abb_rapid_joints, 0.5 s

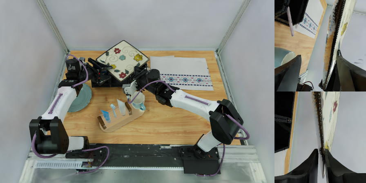R joints 47 90 61 14 2 -89, 366 34 261, 67 69 -27, 19 19 96, 9. L joints 1 75 54 -8 38 -72, 364 179 246, 69 -61 -39, 31 -24 92, 61. Camera -167 10 952, 50 2 -86, 1 -100 -1
T_ROB_R: MoveAbsJ [47.4,89.9,61.3,13.6,1.8,-89.0], vmax, fine, tool0;
T_ROB_R: g_MoveTo 9.2;
T_ROB_L: MoveAbsJ [1.0,75.2,54.1,-7.6,38.2,-71.9], vmax, fine, tool0;
T_ROB_L: g_MoveTo 61.2;

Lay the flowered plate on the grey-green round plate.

T_ROB_R: MoveAbsJ [47.3,90.0,61.2,14.6,1.8,-88.9], vmax, fine, tool0;
T_ROB_R: g_MoveTo 0.0;
T_ROB_L: MoveAbsJ [-0.2,76.9,56.2,-7.5,39.3,-72.0], vmax, fine, tool0;
T_ROB_L: g_MoveTo 21.5;
